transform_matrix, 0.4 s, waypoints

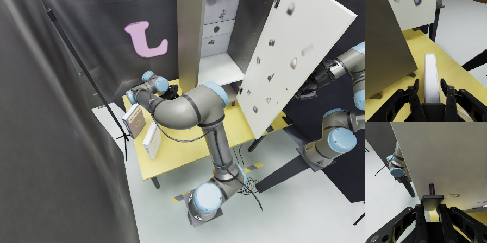R 258 -165 522, 13 69 -71, 98 -18 0, 31. L 588 281 229, -36 -52 -78, -82 57 0, 62. Camera -84 528 1173, 50 -20 -84, -36 -93 0
right matrix: 0.126 0.984 0.130 0.258 0.703 -0.180 0.688 -0.165 0.700 0.005 -0.714 0.522; gripper: 0.031
left matrix: -0.442 -0.822 -0.359 0.588 -0.641 0.569 -0.515 0.281 0.628 0.003 -0.778 0.229; gripper: 0.062

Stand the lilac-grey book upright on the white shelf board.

right matrix: 0.125 0.983 0.131 0.258 0.703 -0.181 0.687 -0.165 0.700 0.006 -0.714 0.522; gripper: 0.000
left matrix: -0.438 -0.823 -0.362 0.586 -0.636 0.568 -0.522 0.281 0.636 0.002 -0.772 0.229; gripper: 0.022
